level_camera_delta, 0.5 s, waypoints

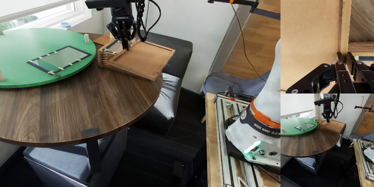R -21 262 577, 21 97 -10, -88 24 40, 13. Camera 391, 8 65 76, 99 -12 0

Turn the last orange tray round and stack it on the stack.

R520502574499577498487
